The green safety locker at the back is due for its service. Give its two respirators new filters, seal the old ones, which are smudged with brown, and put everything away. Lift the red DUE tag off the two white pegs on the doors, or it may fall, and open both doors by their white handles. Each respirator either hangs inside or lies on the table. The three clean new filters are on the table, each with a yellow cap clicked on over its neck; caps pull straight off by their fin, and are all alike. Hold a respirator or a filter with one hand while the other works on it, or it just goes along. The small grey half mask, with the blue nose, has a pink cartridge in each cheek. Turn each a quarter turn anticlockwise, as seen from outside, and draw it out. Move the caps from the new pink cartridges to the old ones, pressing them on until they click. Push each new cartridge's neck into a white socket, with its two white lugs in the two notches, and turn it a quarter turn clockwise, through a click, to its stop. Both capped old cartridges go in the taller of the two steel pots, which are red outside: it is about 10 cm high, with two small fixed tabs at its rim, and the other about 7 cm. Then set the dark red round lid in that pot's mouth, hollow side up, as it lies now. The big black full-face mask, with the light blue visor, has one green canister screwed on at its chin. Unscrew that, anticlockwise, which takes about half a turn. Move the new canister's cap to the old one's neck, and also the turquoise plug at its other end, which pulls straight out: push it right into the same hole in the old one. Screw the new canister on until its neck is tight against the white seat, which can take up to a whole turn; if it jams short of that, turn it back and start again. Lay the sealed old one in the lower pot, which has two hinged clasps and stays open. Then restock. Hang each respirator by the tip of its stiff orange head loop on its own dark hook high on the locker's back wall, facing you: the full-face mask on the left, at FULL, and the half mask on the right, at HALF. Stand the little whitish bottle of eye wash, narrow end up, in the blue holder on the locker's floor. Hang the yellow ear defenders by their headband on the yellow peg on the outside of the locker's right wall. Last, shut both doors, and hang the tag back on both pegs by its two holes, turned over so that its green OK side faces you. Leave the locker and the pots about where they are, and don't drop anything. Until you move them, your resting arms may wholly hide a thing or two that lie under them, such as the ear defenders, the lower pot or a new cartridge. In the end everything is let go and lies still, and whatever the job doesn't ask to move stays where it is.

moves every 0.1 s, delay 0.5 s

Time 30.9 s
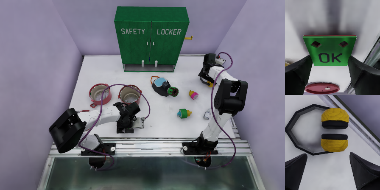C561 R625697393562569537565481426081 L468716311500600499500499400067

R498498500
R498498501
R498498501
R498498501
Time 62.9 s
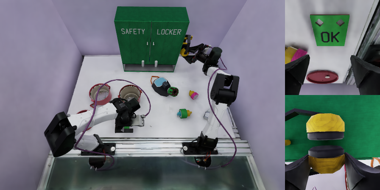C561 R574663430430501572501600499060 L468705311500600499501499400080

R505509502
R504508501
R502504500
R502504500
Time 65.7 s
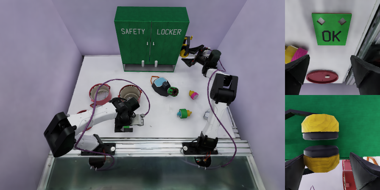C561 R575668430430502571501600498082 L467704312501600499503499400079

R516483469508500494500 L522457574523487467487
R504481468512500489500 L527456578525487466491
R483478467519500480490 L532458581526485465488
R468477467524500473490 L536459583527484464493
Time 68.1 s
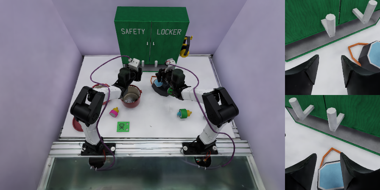C561 R529680398454518587589506545045 L496678403546517587588501453044

R496474507508501504500
R496482504505500503500 L500503499
R498492501 L500504499
R499497500 L500504499
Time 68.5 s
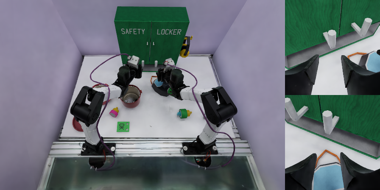C561 R530679400459516590591500542045 L497671405546508588589500454044

L499503499
L499503499
L499503499
L499503499
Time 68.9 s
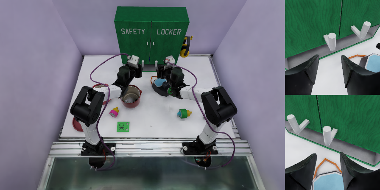C561 R529673402460508591591499541045 L497670405546507589589500454044

L499503499
L499503499
L499503499
L499503499
L499503499
L499503499
L499503499
L499503499
L499503499
L500502499
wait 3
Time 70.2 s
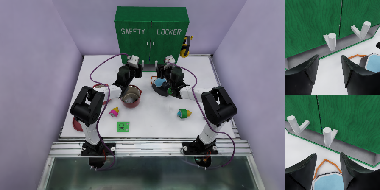C561 R529673402460508591591499541045 L497670405546507589589500454044

hold
R498499503 L502500503
R496499506 L504500506
R492501513 L509500514
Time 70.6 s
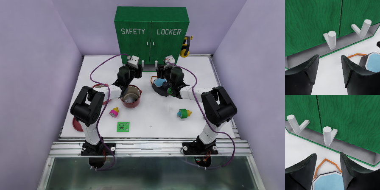C561 R529673402460509591591499541045 L497671405546508589589500454044

R489506519 L513500521
R488514522 L515498525
R490525521496501498500 L514497523
R492529517494501498500 L512496518
R494526512495500498500 L510495514
R496522510496500498500 L509495512
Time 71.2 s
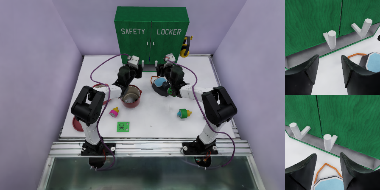C561 R528668405460505591591499541045 L498672406546509589589500454044

R496520509496500498500 L508495511
R496521510496501498500 L508495512
R496523511496501498500 L508495511
R497524508496501498500 L507495509
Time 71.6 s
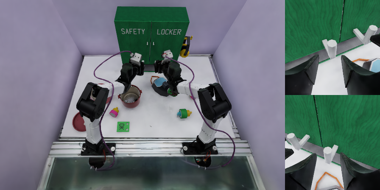C561 R525668411460504591591499541045 L501673412546509588589500454044

R498525507495501498500 L506495508
R498523506495501498500 L506495508
R498521506496500498500 L506495507
R499521505496501498500 L506495506
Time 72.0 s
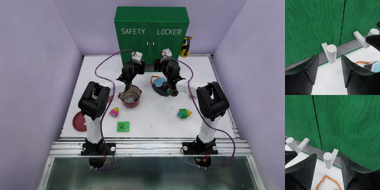C561 R524667413460504591591500541045 L502673414546509588589500454044

R500523503496501498500 L505494505
R500524503496501498500 L505494505
R500523503496501498500 L505493505
R500523502496501498500 L505494505
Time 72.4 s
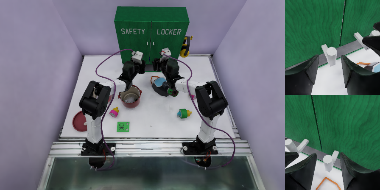C561 R523668415460504591591500541045 L503674415546509588589500454044

R500520502497500498500 L504495504
R501511501 L502497502
R501503500
hold
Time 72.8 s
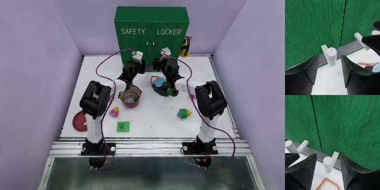C561 R523668415460504591591500541045 L503674416546509588589500454044

hold
R501499500500500500495 L500500500500499500495
R501499499500500500495 L500500500500500500495
R501499499500500500495 L500500500500500500495
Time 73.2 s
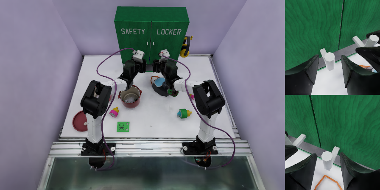C561 R523674416460508591592499540045 L504672417546508588588500453044

R501499499500500500495 L500500500500500500495
R501499500500500500495 L500500500500500500495
R501499499500500500495 L500500500500500500495
R500499499500500500495 L500500500500500500495
R500499499500500500495 L500500500500500500495
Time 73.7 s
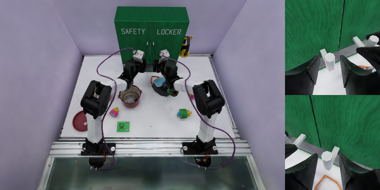C561 R523674416460508591592499540040 L504672417546508588589500454040

R500499499500500500495 L500500500500500500495
R501499500500500500495 L500500500500500500495
R500499499500500500495 L500500500500500500495
R500499499500500500495 L500500500500500500495
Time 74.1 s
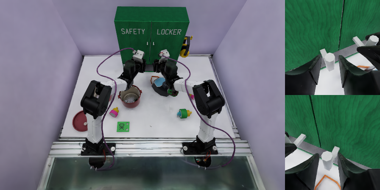C561 R523674416460508591592499540034 L504672417546508588589500454034

R500500499500500500495 L500500500500500500495
R501500500500500500495 L500500500500500500495
R501500500500500500495 L500500500500500500495
R500499499500500500495 L500500500500500500495
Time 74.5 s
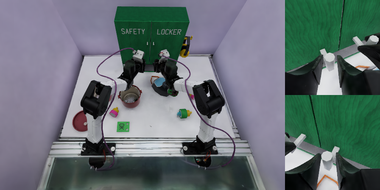C561 R523674416460508591592499540027 L504672417546508588589500454027

R500499499500500500495 L500500500500500500495
R500500499500500500495 L500500500500500500495
R501500500500500500495 L500500500500500500495
R500500500500500500495 L500500500500500500495
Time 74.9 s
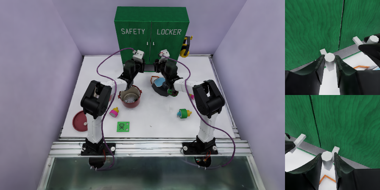C561 R523674416460508591592499540021 L504672417546508588589500454021

R500500499500500500495 L500500500500500500495
R500500499500500500508 L500500500500500500508
hold
hold
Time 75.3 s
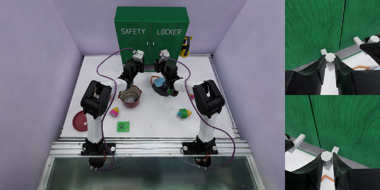C561 R523674416460508591592499540017 L504672417545508589589500454017

hold
R500500497 L499500498
R501500494 L498500495
R502500489 L494501490
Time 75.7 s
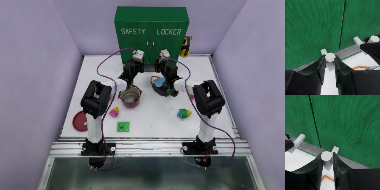C561 R523674416460508591592499540017 L504672417545508589589500454017

R503500485500499500500 L490501485
R507500480 L485501477499501500500
R510500477500498500500 L482502471
R514500474 L478502468498502501500
R516500473501498500500 L476502466
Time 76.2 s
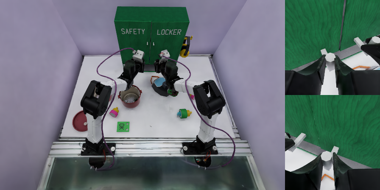C561 R523674415460508591592499540017 L504672417545508589589500454017

R518500471501497500500 L472502465499503500500
R521500471501496501500 L468502465499504500500
R524500473501495500500 L464502467499504500500
R525500474501494500500 L462502470499503501500
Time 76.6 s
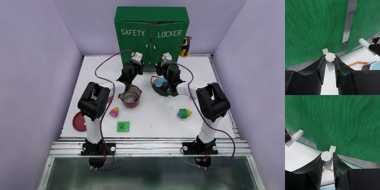C561 R526674408460509591591499541017 L502672412546507588589500454017

R527500477501494500500 L459502473500503501500
R529500479501494500500 L456502475
R531500482501494500500 L453502479500502500500
R532500484501494500500 L451502482
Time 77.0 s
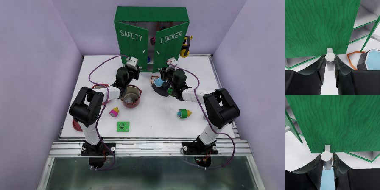C561 R533674398459509591591500541017 L495672402549508587587500451017

R533500487501494500500 L449502487500501501500
R533500490501493500500 L447502490
R533499494501493500500 L445502495500499501500
R534499496501493499500 L443502499500497501500
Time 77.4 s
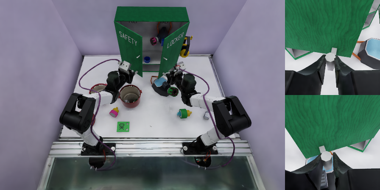C561 R544674390457509590590500543017 L485672394553508584585500447017

R535500499501493499500 L441502504500496501500
R536500502501493499500 L439502508500494501500
R535499506501493499500 L439502514501493502500
R532499509501491499500 L442502518501494502500
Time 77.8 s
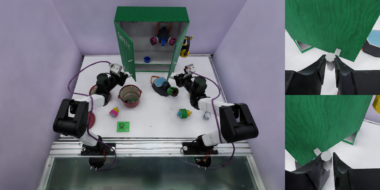C561 R557674386456509589590500545017 L475672389559508581581500441017

R528499512500489500500 L452501521500498502500
R531499515500490500500 L458502521
R531499519500492500500 L466502517500503501500
R529499520500493499500 L472502515500504501500
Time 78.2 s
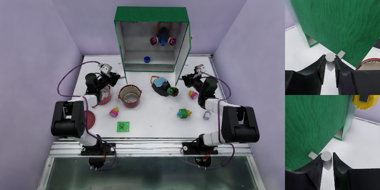C561 R571674386455509589589500545017 L461672389561508579579499439017

R522499516500495499500 L481502509500504501500
R518499516500495499500 L486502508499504501500
R517499516501496499500 L489502506499504501500
R519499518501496499500 L487502507499504501500
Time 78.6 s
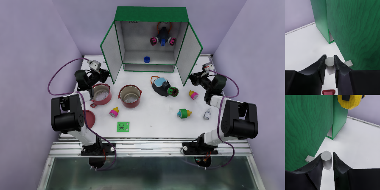C561 R581674389451508587587500549017 L444672397556508582583500444016

R516499515 L490502505499503501500
R512499514501497500500 L492502503499504500500
R511499513500496499500 L493502502500504500500
R513499514500496499500 L492502503500505500500
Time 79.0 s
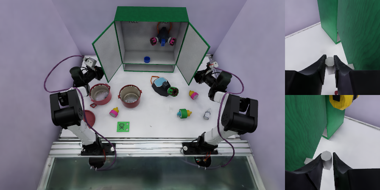C561 R586674393447508584584500554017 L438672402558508581581500441016

R513499515500495499500 L492502503500505500500
R510499512501496500500 L494502501499504501500
R509499512501496500500 L495502500499503501500
R508499511501496500500 L495502499499503501500
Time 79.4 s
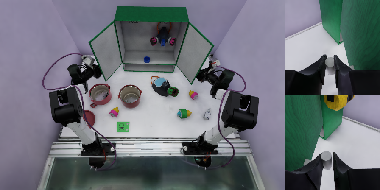C561 R589674395445508583583500556017 L436672404561508579579500439016

R508499511501496500500 L495502499
R507499509501497500500 L495502499
R505499508 L496502498
R505499507 L496502498
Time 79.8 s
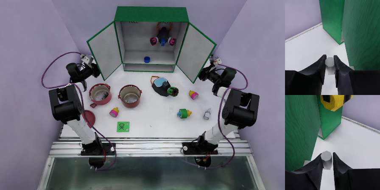C561 R591674397442509581581500558017 L434672406563508577577501436016

R505499507 L496502498
R505499507 L496502498
R504499507 L496502498
R502499504 L497502498
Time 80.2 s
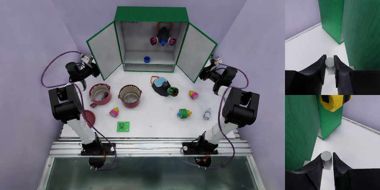C561 R592674398440508580580500560017 L434672406565508576576501435015

L497502498
L497502498
L497502498
L497502498
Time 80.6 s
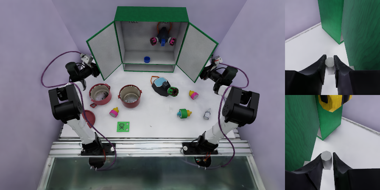C561 R593674399439508579579500561017 L434672406565508575576501434015

L496502499
L496502499
R500500501500500499523 L496502499499499499524
R499500500500500499523 L496502499499499499524
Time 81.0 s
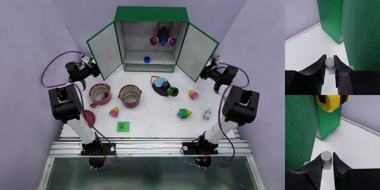C561 R594674400439508579579500561017 L434672406566508575575501434016

R499501500500500500518 L499502500499499499517
R499505498 L509502500
R499505497 L511501500
R499505497 L509501500
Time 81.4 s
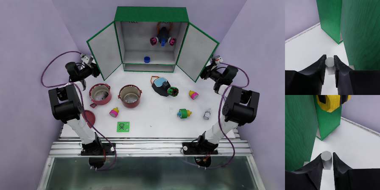C561 R594674400439508579579500561020 L434672406566508575575501434019

R498505498 L507501500
R502505493 L501501496
R505504489 L495501493
R512503480 L487500484
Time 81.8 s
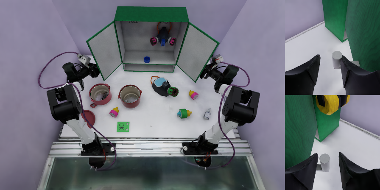C561 R594672401439507579579498561040 L430672406564508576577502436039

R519499473 L482495478
R521489464500501499500 L479492469501500501500
R517481458502502498500 L480486463501501502500
R503473450502505498505 L498489455499501505508
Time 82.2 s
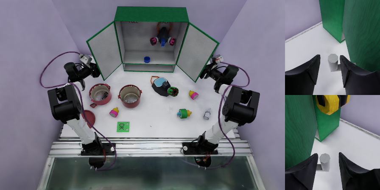C561 R594673400439507579579499561040 L432673406565508575575501434039

R492470445501507498505 L514493450496502506508
R478474441499511499508 L529500444493501508514
R473478441498515499505 L534506442490499510508
R466492453496519501507 L537514441486496511514
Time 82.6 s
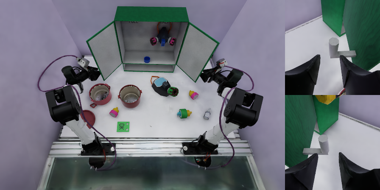C561 R600674393441509580581501559040 L428676400564510576577497436039

R462503467493521503500 L536520440484495511509
R459510498490520505507 L531525438481493512514
R464514522487520506505 L527529437479491512508
R472510546488520505507 L523532436477490514514
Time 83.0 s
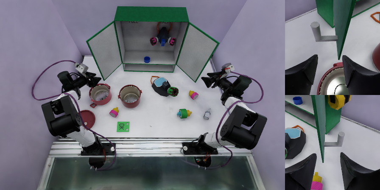C561 R597663376446506584584495554047 L430674385562517576578498437051

R479503560490520503500 L519535434475489514509
R482487568497519501500 L512538432472488516509
R480479568502518500500 L506542430469486517500
R475473566506516501500 L497543432467484517500
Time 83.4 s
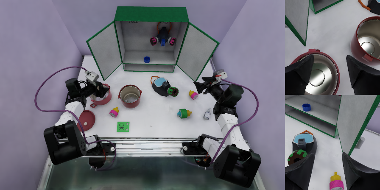C561 R579656365454504589588491546054 L444677367558532574579498439066

R471474566508515501500 L489544435467483518500
R468476566509516502500 L483537447472483516500
R467477566510516502500 L481529459477485514500
R466478565511518504500 L484517475486488509500
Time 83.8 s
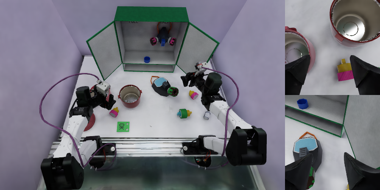C561 R566663381462518591592498539059 L454684348549553569582499442079

R467478565512520505500 L487508486493491505500
R471479562513522506500 L492503494497494502500
R474479560514524507500 L496501497499496501500
R484480548513523508500 L497500498
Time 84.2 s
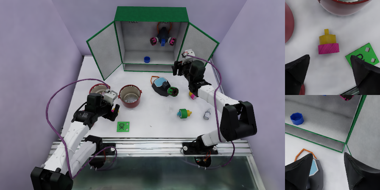C561 R554661401470517594595496531059 L454695331534577554586498450080

R492480538512521508500 L498500499
R502480521509516507500
R506478511507511506500
R506480503506508505500
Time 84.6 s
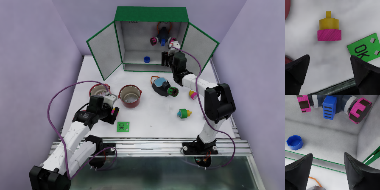C561 R540661420482511598598494519059 L451698326525583549590499456080

R503481502506505505500
R502482502505504505500
R500482502505503505500
R499484501505503504500
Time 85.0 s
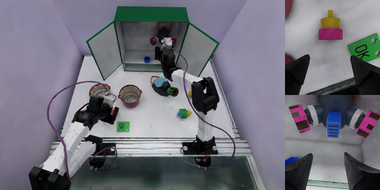C561 R535661432496504600600495504059 L451698326524583550591499458080

R499489500503502503500
R499495500
R499500500
hold
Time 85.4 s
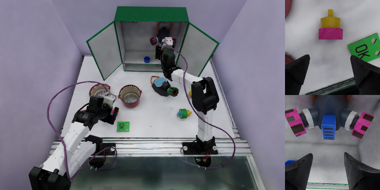C561 R537660432500503600600497500059 L450698326523583550591499458080

R500502500
R500503500
R500503500
R500503500
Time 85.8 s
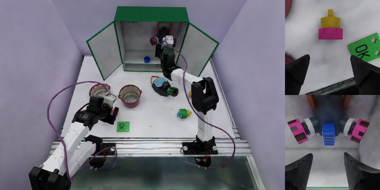C561 R536656432502499600600500498059 L450698326523583550591499458080

R500503500
R500503500
R500503500
R500502500
R500502500
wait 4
R502501504502500500500 L501503503
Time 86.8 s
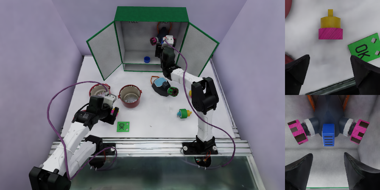C561 R536656432503499600600500497059 L450698326523583550591499458080

R504501509504501500500 L502506506
R504502516506501500500 L505513512
R504501522508501501500 L507515518
R503498518507501500500 L507513517
R506494517506501500500 L507510518503500499500
R507490516506500500500 L506507519504499498500
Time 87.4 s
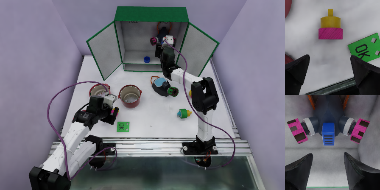C561 R536656432503500600600500497059 L450699326523584550591499458080

R507488516506500500500 L506506519505499498500
R506492515505500499500 L506507517504499498500
R506497513503500499500 L505505515504499498500
R504499511 L505504514504499498500
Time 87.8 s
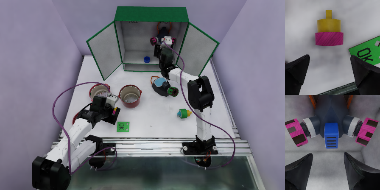C561 R535660437503497600600501497059 L451705327523586546590498457080

R504498510 L505504513504499498500
R505499510 L505504512503499499500
R505500509 L505503511503499499500
R506503509 L505502510503499499500
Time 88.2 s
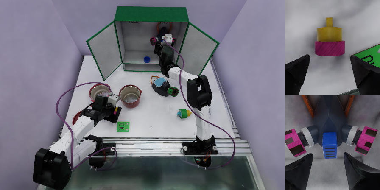C561 R536657441504493600600502496059 L452708330523586546590498457080

R505505507499499497500 L503500509503499499500
R504506505499499497500 L502499507503499499500
R504506504499499497500 L501498506
R504505503499499497500 L501499505
